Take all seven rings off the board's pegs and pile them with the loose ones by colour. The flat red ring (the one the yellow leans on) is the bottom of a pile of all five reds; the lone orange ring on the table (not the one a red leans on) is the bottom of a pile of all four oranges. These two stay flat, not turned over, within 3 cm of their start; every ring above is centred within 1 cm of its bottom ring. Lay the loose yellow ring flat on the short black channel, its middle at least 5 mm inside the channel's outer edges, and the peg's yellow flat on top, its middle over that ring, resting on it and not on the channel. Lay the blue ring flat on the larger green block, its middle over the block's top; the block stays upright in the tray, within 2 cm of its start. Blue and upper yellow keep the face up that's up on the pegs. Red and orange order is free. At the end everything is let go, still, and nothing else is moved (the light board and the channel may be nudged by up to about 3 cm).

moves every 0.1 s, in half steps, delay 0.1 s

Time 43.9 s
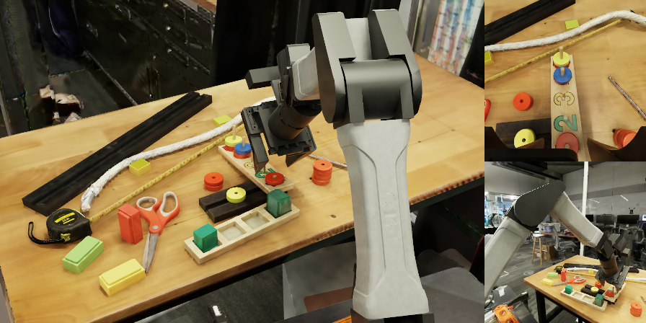C534 R510651465472579555592505539063

R506510504501500496500
R503500508
R503498508
R502498506
R502500506
R504500505
R504500505
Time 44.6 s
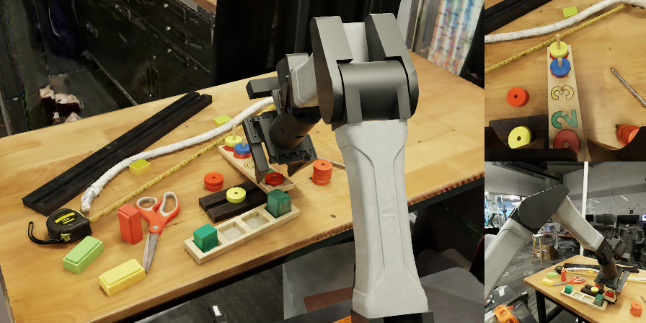C534 R511652465473579554592505539063

R504500505
R503500503
R503500503
R501498504
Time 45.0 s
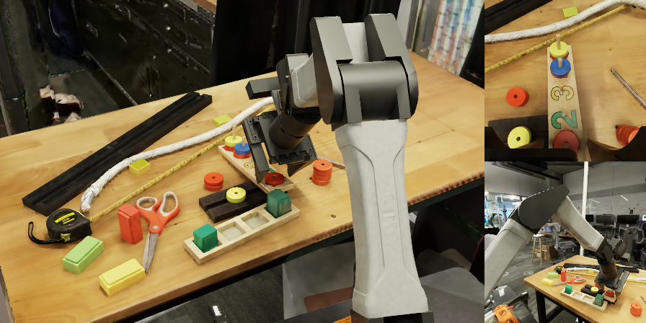C534 R511653465473579554592505540063

R501498504
hold
hold
R499496503
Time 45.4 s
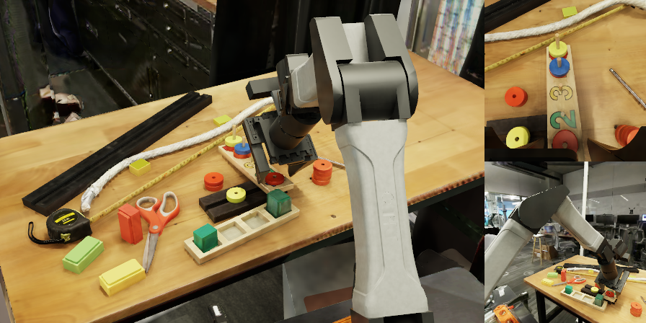C534 R511653465473580554592504539063

R499496503
R499496503500500500466
R499496503500500500466
R499496503500500500480
R499496503
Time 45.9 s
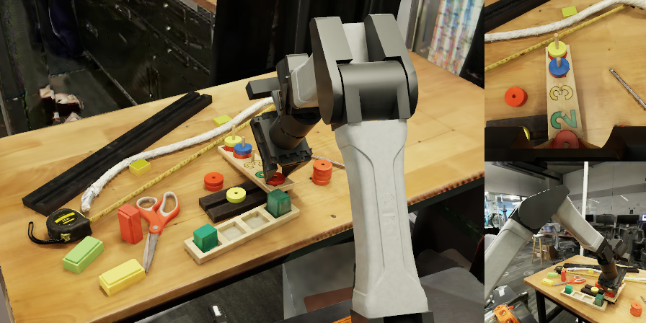C534 R511653465473580554592504539033

R499496503
R499496503
R496462512509500501506
R496426523518500502500
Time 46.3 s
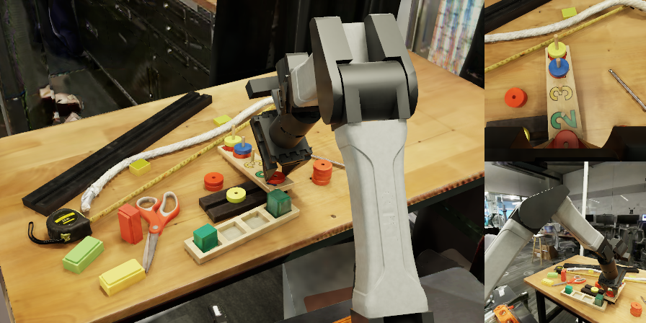C534 R511652466473580554592504539033

R499410520518502502500
R501392515520502501500
R502390510520504501500
R500398506518504504500
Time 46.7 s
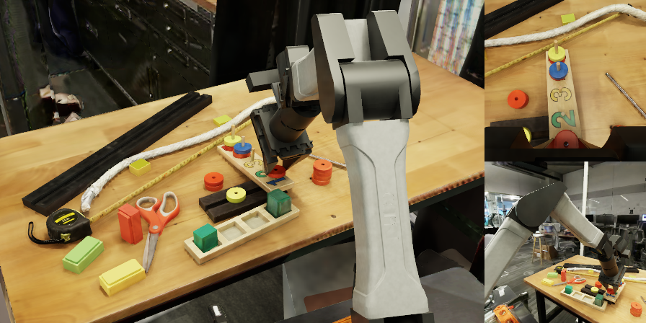C534 R511646467474578557592502539033

R476438522516506503500
R454474536514506503500
R410490545517508505500
R380506546515508507500
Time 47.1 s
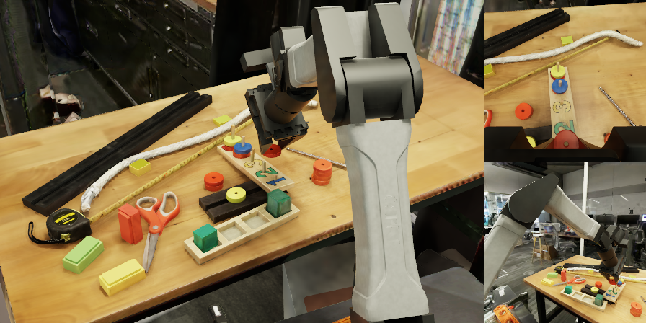C534 R505639472474571565592499538033

R375530524509510507500
R382540515506510506500
R424544508501512504500
R457546505499512503500
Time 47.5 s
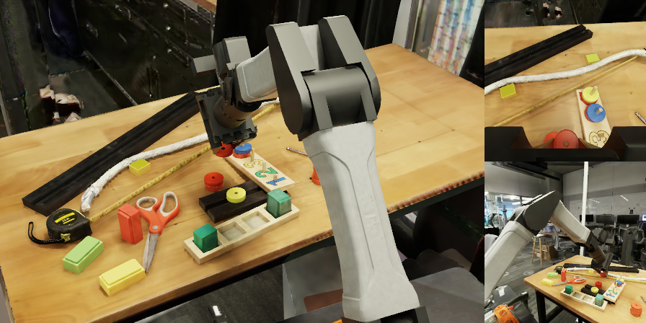C534 R482645475472568568592498539033

R489536504497510503500
R504526505496510501500
R511526494494506500500
R515534484491502499500
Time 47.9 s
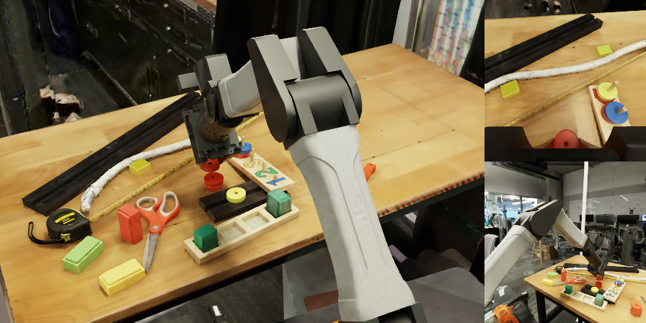C534 R480651474475570566593499537033

R515528484491502499500
R513528483491502499500
R511526483491500499500
R513524484493500498500
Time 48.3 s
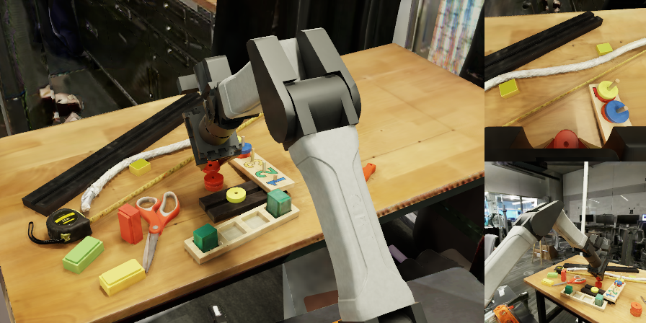C534 R480652474475571566593499537033

R512522487494502500500
R512522485494502500500
R510522486494500500500
R509516490
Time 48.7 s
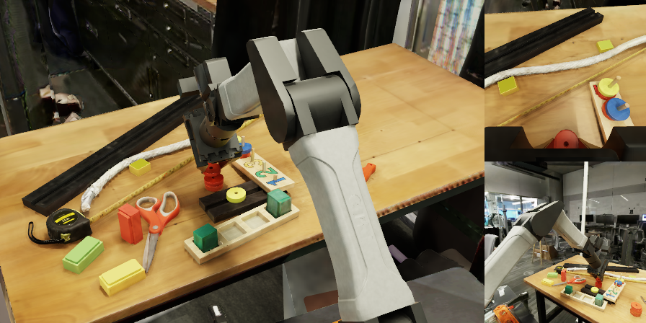C534 R481654472475572565593499537033

R508506497
R506502500
hold
hold
